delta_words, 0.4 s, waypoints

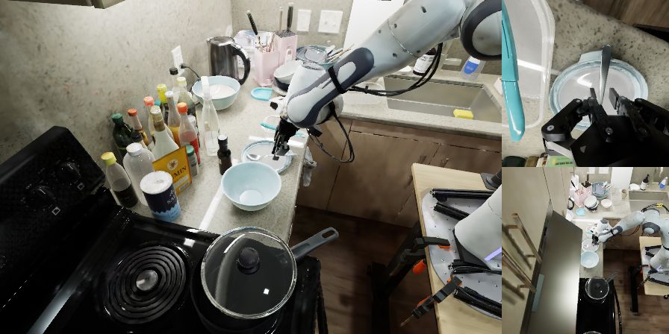R 88 662 761, -26 97 -2, 6 0 -100, 30. Camera 686, 0 69 72, 100 0 0

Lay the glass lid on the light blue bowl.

R left 6 up 73 near 58 tipaway 0 open 34
